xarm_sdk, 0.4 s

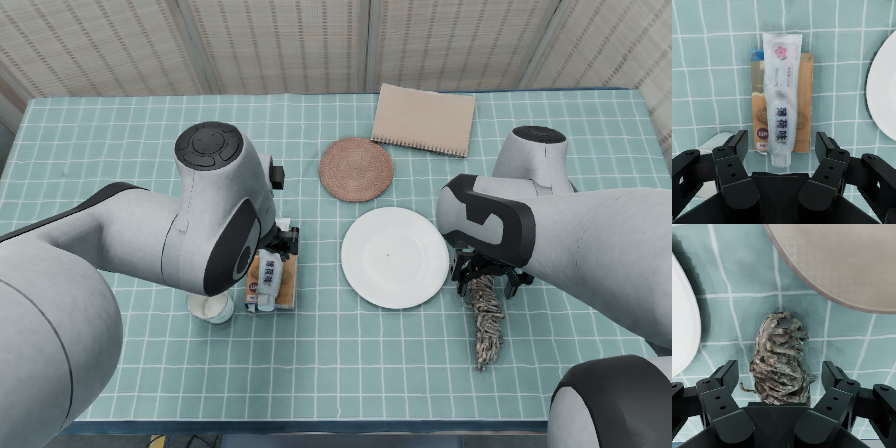R 465 -246 27, -42 -1 -91, 2 -100 0, 75. L 474 148 132, 0 0 -100, 1 -100 0, 62. Camera 223 -6 860, 39 5 -92, 7 -100 -2
right.set_servo_cartesian([464.6, -245.8, 27.1, -179.9, 25.1, 1.0])
right.set_gripper_position(748)
left.set_servo_cartesian([473.8, 147.9, 132.4, 179.8, -0.1, 0.8])
left.set_gripper_position(623)

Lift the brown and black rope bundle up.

right.set_servo_cartesian([464.8, -245.2, 25.4, -179.9, 25.1, 1.1])
right.set_gripper_position(161)
left.set_servo_cartesian([473.7, 147.8, 132.5, 179.8, -0.1, 0.8])
left.set_gripper_position(622)
